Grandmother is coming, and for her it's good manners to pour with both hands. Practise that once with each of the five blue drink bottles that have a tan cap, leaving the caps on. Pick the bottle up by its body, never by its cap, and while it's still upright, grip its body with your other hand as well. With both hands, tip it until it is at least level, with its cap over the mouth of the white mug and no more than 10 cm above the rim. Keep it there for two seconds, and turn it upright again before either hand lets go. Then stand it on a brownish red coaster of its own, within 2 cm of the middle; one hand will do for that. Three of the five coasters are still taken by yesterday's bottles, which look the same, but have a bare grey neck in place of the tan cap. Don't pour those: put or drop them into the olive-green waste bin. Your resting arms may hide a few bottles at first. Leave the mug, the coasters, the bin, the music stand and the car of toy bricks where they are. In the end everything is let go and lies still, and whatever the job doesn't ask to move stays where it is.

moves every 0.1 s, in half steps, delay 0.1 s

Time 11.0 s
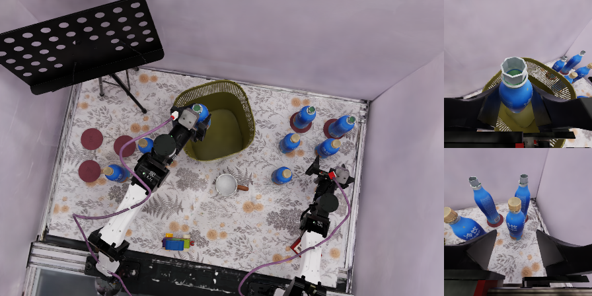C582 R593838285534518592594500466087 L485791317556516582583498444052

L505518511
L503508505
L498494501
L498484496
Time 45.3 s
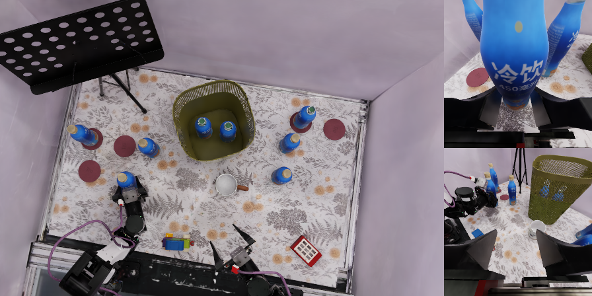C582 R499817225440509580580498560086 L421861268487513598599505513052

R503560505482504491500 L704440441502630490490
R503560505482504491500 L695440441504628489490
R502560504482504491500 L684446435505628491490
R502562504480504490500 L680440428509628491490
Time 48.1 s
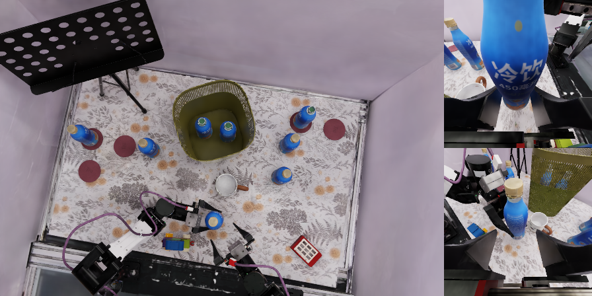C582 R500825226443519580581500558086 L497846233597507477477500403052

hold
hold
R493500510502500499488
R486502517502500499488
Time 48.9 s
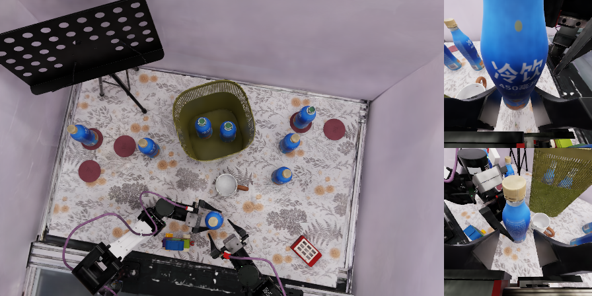C582 R495830230443523579581500558075 L497846233597507477477500403052

R464466550512498503500
R500500500500500500500 L500500500500500500490
R500500500 L500500500500500500490
R510506484 L498500501
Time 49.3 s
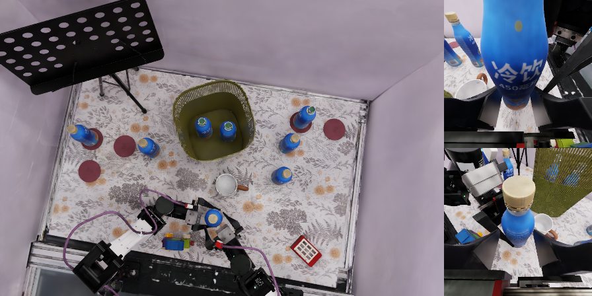C582 R493833235444525579582499558074 L497848235597508479479498402052

R508508488
R506518493494500496500
R506522493493500494500 L501498497
R506522493493500494500 L500498496
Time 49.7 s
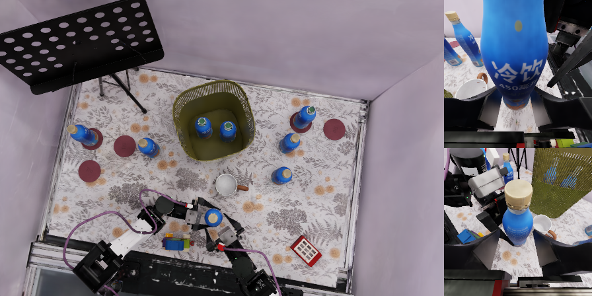C582 R493831234444523580582499558074 L497848235597508479479498402052

R504520494493500494500
R503514497
R501506497
R502500499
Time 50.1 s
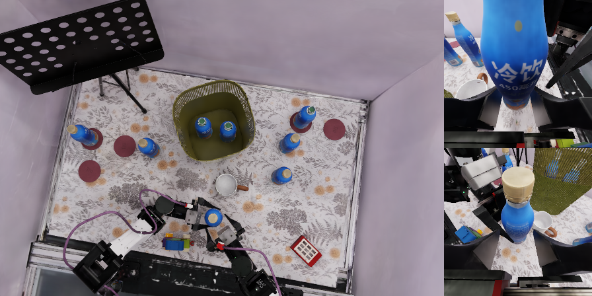C582 R494834233445527579582499558074 L497847235597508479479498402052

hold
hold
R498496501
R498496501
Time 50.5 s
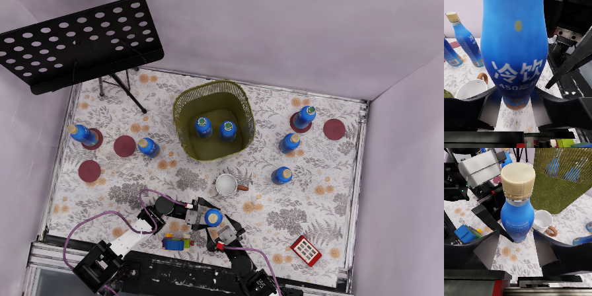C582 R494834233445528579582499558074 L497847235597508479479498402052

R505464497506496504500
R511430495510494508500
R506442495508494507500
R496460500506494504500
R487482501503494501500
R487494501
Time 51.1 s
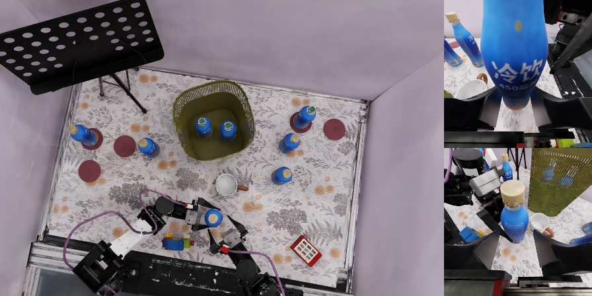C582 R496829233444524579582500558074 L497847235597508478478498402052

R490490502
R490486502
R492486502
R492486502
R492486502
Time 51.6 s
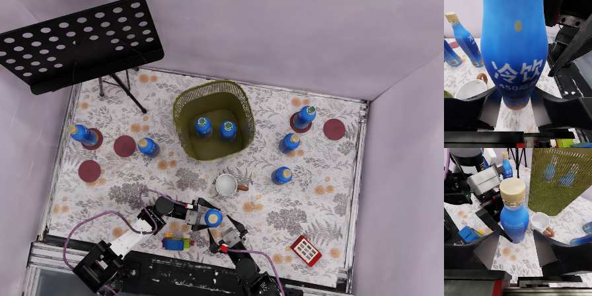C582 R496830233444525579581500558074 L497847235597508478478498402052

R492486502
R494488501
R498492501
hold
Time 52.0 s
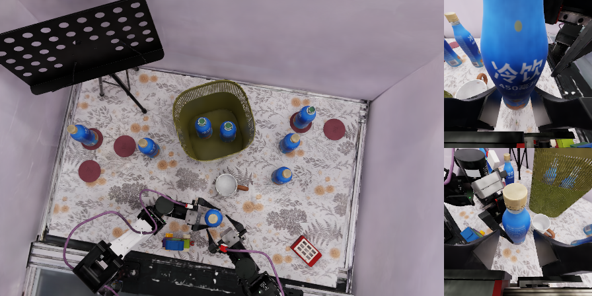C582 R495829233443524578581500559074 L497847235597508478478498402052

hold
hold
R492494512503500501500
R485488525504502505500
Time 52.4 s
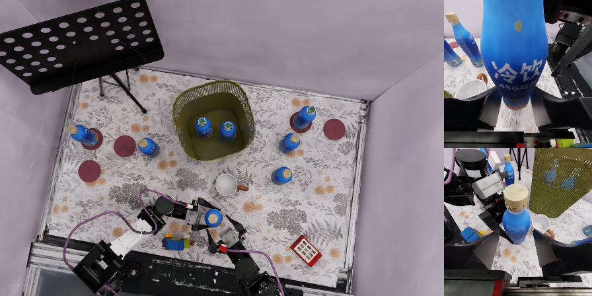C582 R495829233443524578581499559074 L497847235597508478478498402052

R478490534504502505500
R474488539505502506500
R478502532502502504500
R480506529
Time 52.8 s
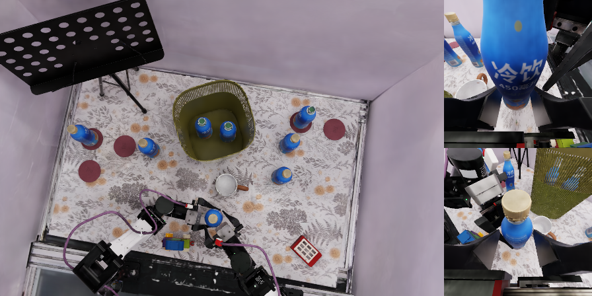C582 R491831237443527578581499559074 L497847235597508478478498402052

R493520514502502504495
R500534500499502503495
R501516497501500502493
R499502498502500504500
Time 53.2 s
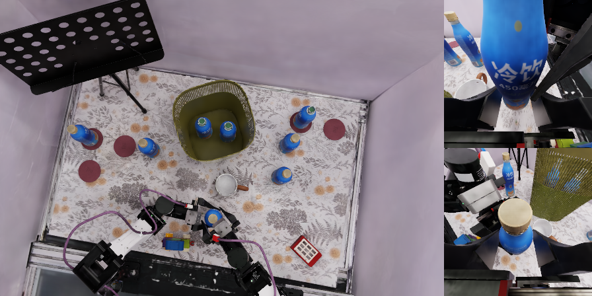C582 R490832239443526578581499559070 L497848235597508478478498402052

R501494502502502504493
R501494502502502504495
R501492502502502504486
R501492502502502504489
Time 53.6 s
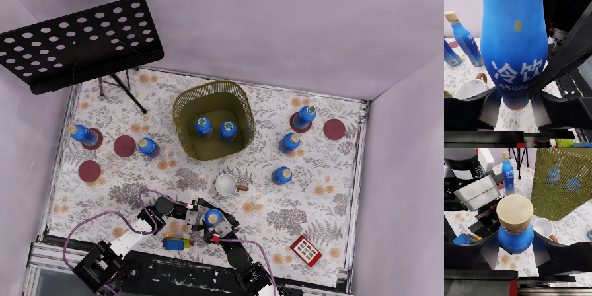C582 R490832239443526578581499559060 L497848235597508478478498402052

R501492502502502504460
R501492502502502504460
R496492502489498510460 L498492501489502505490
R491490500475494514460 L496486500476504509490
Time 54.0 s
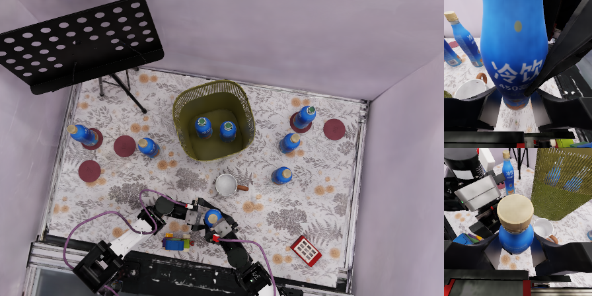C582 R490832239443526578581499559053 L497848234597508478478498402052

R492498502451494523460 L490492492452504520490
R492508502432494529460 L486498484432506529490
R493516503416496537490 L485504476415510539490
R495520503407498543490 L483510473404510544490
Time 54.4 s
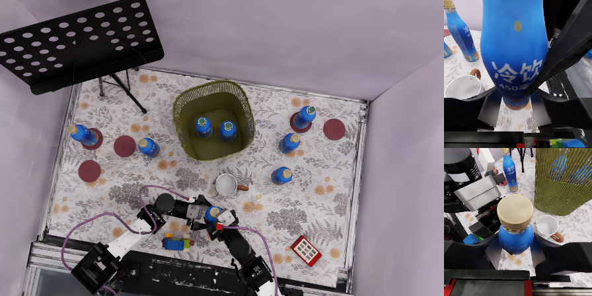C582 R490832242440539570579520557053 L496846234597511476480473406052

R497520503404498544490 L482502471400512546490
R498522501402500545490 L481500469398510545490
R499522498402502545490 L484494470397512543490
R502524499401504544490 L486488469397512543490
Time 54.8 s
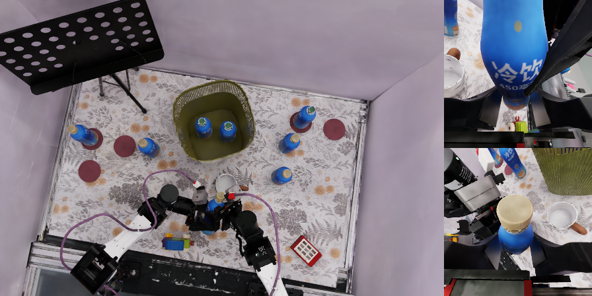C582 R491834246431552550572556541053 L494844232594517471490433426052

R504526498400504542490 L488484475394514542490
R506526499399506540490 L487478477394514542490
R505528497399506540490 L491474480395514540490
R507528497399508538490 L492470482395514540490
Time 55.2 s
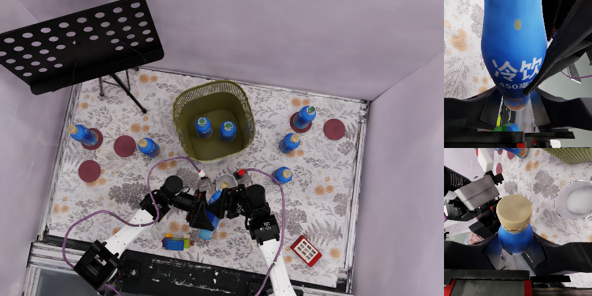C582 R492838248421555527559580510053 L494842231591519463504408461052

R507530497404508536490 L493468485402514536490
R506530499410508530490 L497466488408514534490
R506530499430508521490 L496474486429514524490
R504532500448508511490 L497480484448516515490
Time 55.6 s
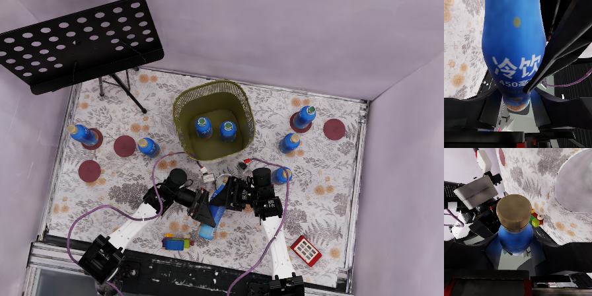C582 R493842249413548508545586477053 L494839232589519458520402499052

R504532494465508501490 L493488481466516507490
R505534491476508496490 L493490479477516502490
R506532493481508493490 L493492479482516499490
R506532493481508493490 L493492479484516499490
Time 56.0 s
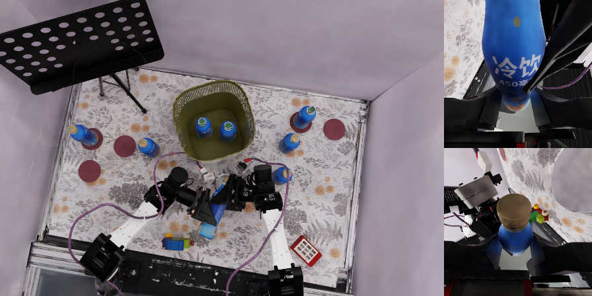C582 R493843249411546505543586471053 L494839232588518457523403506052

R506532493481508493490 L493492479484516499490
R506532493481508493490 L493492479484516499490
R506532493483508492490 L493492479484516499490
R506532493483506492490 L493492479484516499490
R506530493484506494490 L493492481486514498490
R505526496488504492490 L494492483488514497490
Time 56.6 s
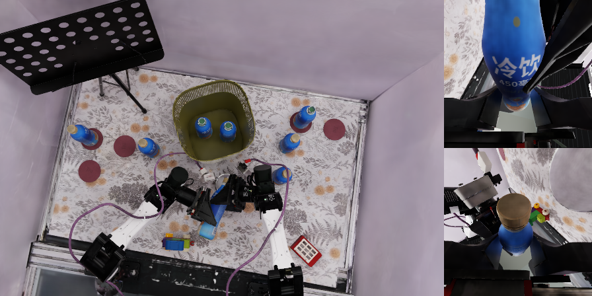C582 R493843248411546505542585467053 L494839231588518456524403509052

R505524497490504493490 L494492483491512495490
R504520498495502494490 L495490485494510496490
R504516500497502495490 L496488486496508495490
R504514500499502494490 L496488486498508496490
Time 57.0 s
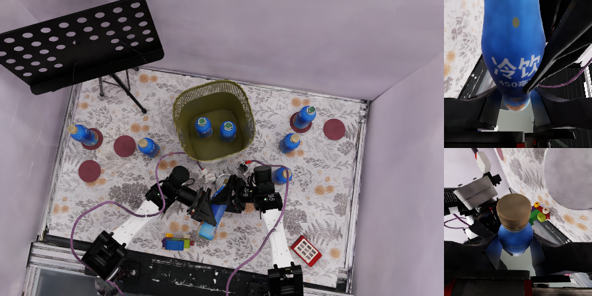C582 R493844248411546504542583463053 L494839231587516453524404512052

R504514500499500494490 L497488488498508496490
R505514502501500493490 L495490489500506496490
R505514502503500492490 L496492491502506495490
R504514505504500494490 L496492491502506495490
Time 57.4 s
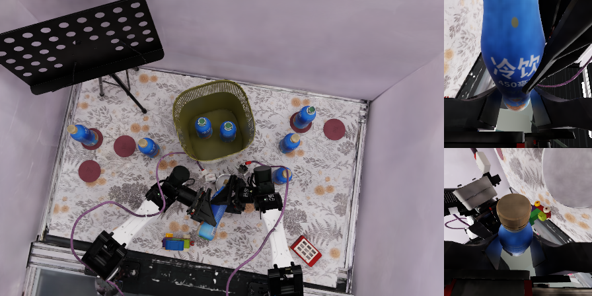C582 R493844247411546503541582461053 L494839231587516452525404513052

R504514505504500494490 L497492493502506495490
R501506488502496499490 L498512501501498502490
R500498471498492505490 L499532512500490509490
R500498480500494504490 L500522509501492506490
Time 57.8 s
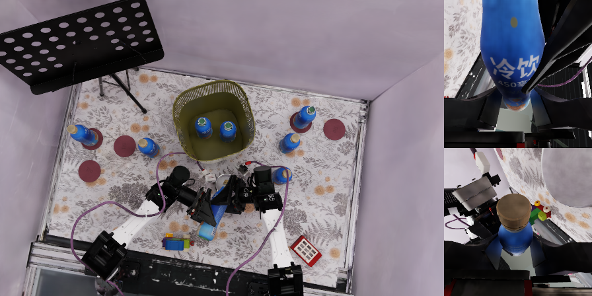C582 R493845247411546502541582460053 L494839230586516452525404514052

R500496491503494503490 L500512509503494501490
R499494494505496502490 L500510513504494500490
R500492496505496502490 L500510513504494500490
R500494496505496502490 L500510513504494500490
R500494496505496502490 L500510513504494500490
R500494496505496502490 L500510513504494500490
R500492496505494502490 L500510513504494500490
R500494496505496502490 L500510513504494500490
R500494496505496502490 L500510513504494500490
R500494496505496502490 L500510513504494500490
R500494496504496500490 L500510513504494500490
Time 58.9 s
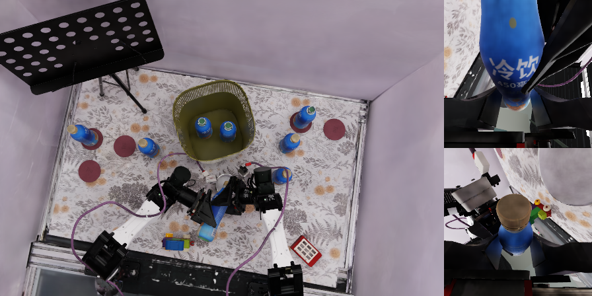C582 R493845246411545502541582460053 L494839230586516451526404514052

R500494496504496500490 L499510512504494500490
R498494496505496502490 L501508511503494503490
R498494496 L502508508503494503490
R498494496 L502506508502494504490
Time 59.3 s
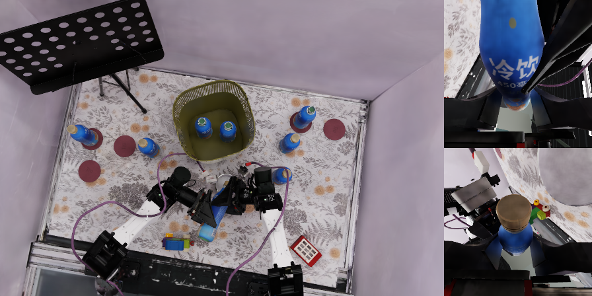C582 R493845246411546502542582461053 L494840230586516451525404513052

R498494496 L500506509502494504490
R498494496 L500506509502494504490
R498494496 L500504509500494504490
R502516495511498490490 L499506494514500496490
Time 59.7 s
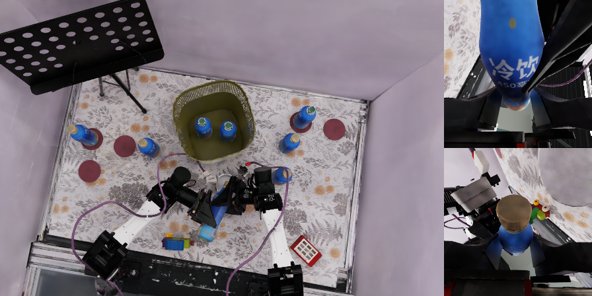C582 R493845246411546502542582462053 L494840229586516451524404512052

R507538490520500477490 L497508479527504487490
R507528497545502468490 L498512481552504478490
R508512503562506463490 L498508481570504470490
R510492511579510457490 L499498489584502463490
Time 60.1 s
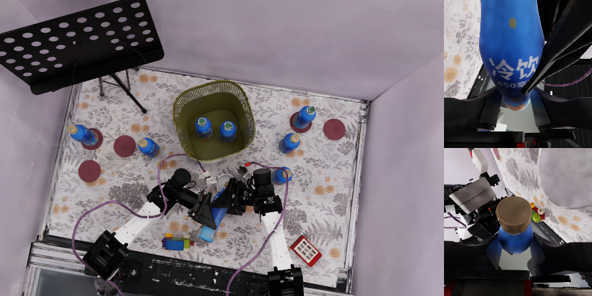C582 R494847245415551508548584475053 L494844228586518453518402495052

R508480516589512454490 L499492494593500457490
R509476515591512454490 L502490499596500456490
R510476517594514455490 L504490505598500455490
R511472519594514455490 L507486510598500455490
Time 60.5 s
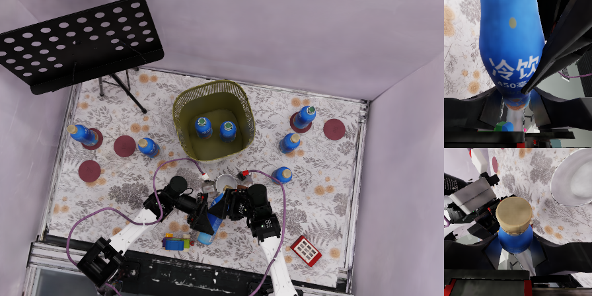C582 R493841244424558530562578505053 L493845227589519459501409459052

R512470516594514456490 L508484512597500453490
R514466516594516456490 L509478514599500452490
R515462513594516456490 L509476515598500450490
R515456509594518456490 L510478517596500451490
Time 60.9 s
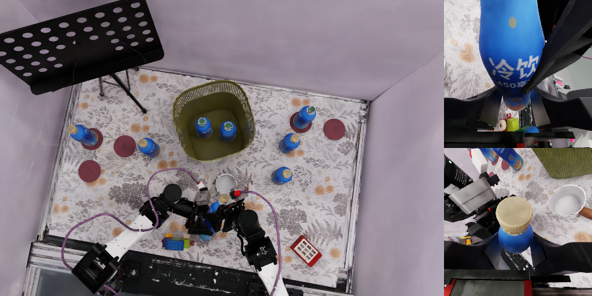C582 R492836241437551559577552537053 L494847228593518467483441421052

R515450504594518456490 L510480517595500452490
R512452497586514462490 L508486516586500458490
R509454491579512466490 L505492515577500462490
R506462493557506476490 L504490514556498474490
